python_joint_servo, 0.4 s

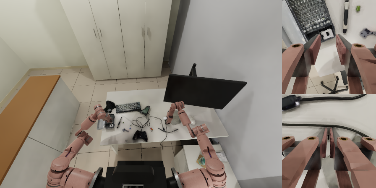R joints -34 73 72 -47 34 97 -77, 518 -300 16, 0 1 -100, 100 6 0, 5. L joints -135 -82 120 -99 -36 119 -43, 474 297 135, 12 -3 -99, -25 -97 0, 27. Camera -53 -36 1205, 64 2 -77, 1 -100 -1
right.servo_j([-0.602, 1.276, 1.250, -0.820, 0.601, 1.693, -1.345])
right.gripper.move(0.005)
left.servo_j([-2.358, -1.433, 2.096, -1.727, -0.628, 2.077, -0.750])
left.gripper.move(0.027)

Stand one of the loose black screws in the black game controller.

right.servo_j([-0.598, 1.271, 1.252, -0.831, 0.603, 1.706, -1.345])
right.gripper.move(0.001)
left.gripper.move(0.028)
